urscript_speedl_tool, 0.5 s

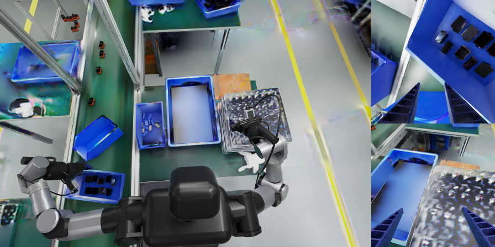R 293 962 388, -27 58 77, 94 1 33, 103. L -540 1087 110, 46 89 4, -78 42 -46, 44. Camera 1278, 0 94 34, 100 0 0

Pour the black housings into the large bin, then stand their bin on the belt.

speedl(in_tool([0.000, 0.000, 0.000, 0.00, 0.00, 0.00]), a=5) # right
rq_move(0) # right
speedl(in_tool([0.163, 0.094, -0.016, 0.01, 0.22, -1.23]), a=5) # left
rq_move(146) # left
